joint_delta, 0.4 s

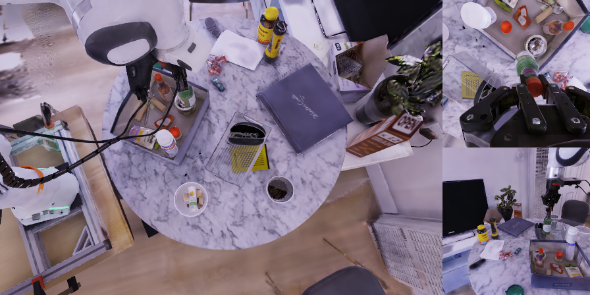R joints -48 -1 52 -120 4 122 13, 549 52 351, 1 5 -100, 21 98 5, 25. Camera 500 -288 942, 10 20 -98, 90 -44 0

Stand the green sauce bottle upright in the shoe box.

R503548521378406650574476
